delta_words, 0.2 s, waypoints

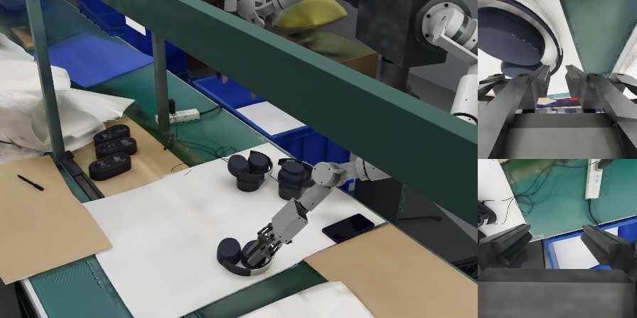R -44 884 2274, -5 100 -3, -30 1 96, 74. L 41 1107 1342, -64 76 -5, 8 0 -100, 25. Camera 1188, 0 50 86, 100 0 0

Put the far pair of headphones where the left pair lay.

R right 1 down 2 near 1 tipaway 0 L right 3 up 11 near 1 ccw 1 open 1
